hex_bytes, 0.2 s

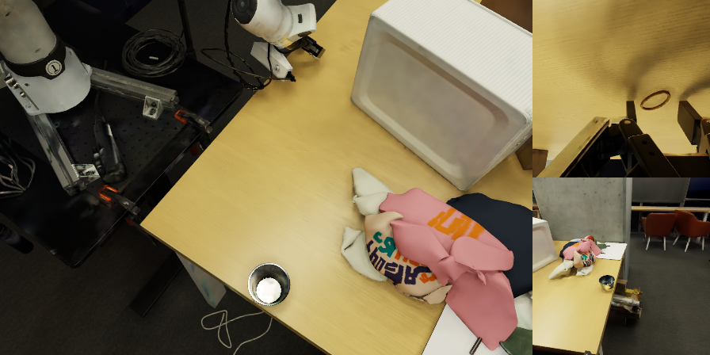R 137 736 856, 54 72 45, -65 1 76, 45. Camera 751, 0 86 50, 100 0 0

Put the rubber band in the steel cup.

7F48017FE8008008007D7
